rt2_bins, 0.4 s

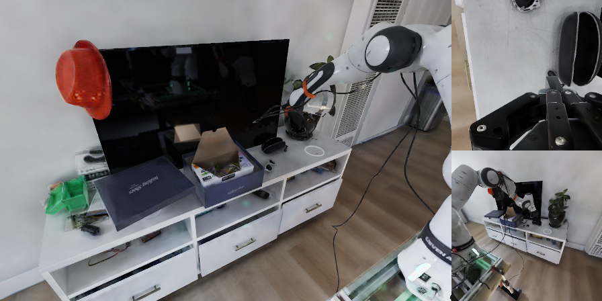R 727 -201 179, 29 0 -96, 96 1 29, 0. Camera -36 621 743, 74 -40 -54, -47 -88 1

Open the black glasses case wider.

0 161 130 108 127 128 129 255
